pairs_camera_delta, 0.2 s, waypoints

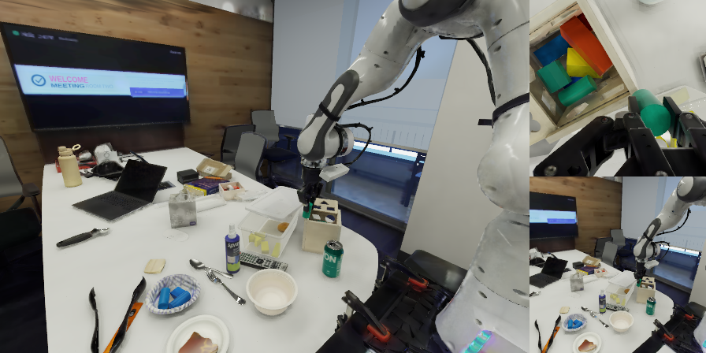R 167 117 886, -3 94 34, -71 22 -67, 28. Camera 609, 3 -94 -34

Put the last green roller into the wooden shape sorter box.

position x=+23 y=-11 z=+28 rotation rx=-0.2 ry=-7.0 rz=-2.6 grip=-28
